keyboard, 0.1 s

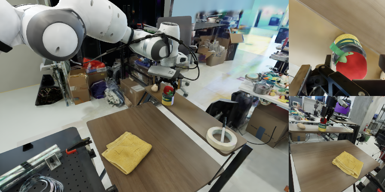R 118 441 774, 5 99 13, -90 -2 43, 81. Camera 649, 0 52 85, 100 0 0

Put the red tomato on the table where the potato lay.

-
